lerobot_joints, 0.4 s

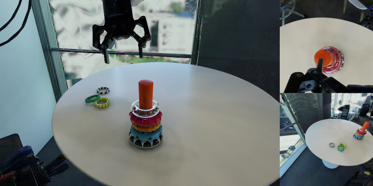R joints 5 1 4 -120 -25 102 -25, 476 -30 245, -21 -45 -87, -72 67 -17, 88. Camera 205 -433 414, 55 68 -48, 78 -63 0
{"j1.pos": 4.9, "j2.pos": 0.8, "j3.pos": 3.8, "j4.pos": -120.4, "j5.pos": -25.2, "j6.pos": 102.5, "j7.pos": -25.0, "grip.pos": 100}

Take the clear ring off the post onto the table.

{"j1.pos": 10.2, "j2.pos": 24.6, "j3.pos": 5.9, "j4.pos": -105.2, "j5.pos": -39.1, "j6.pos": 94.5, "j7.pos": -34.7, "grip.pos": 100}
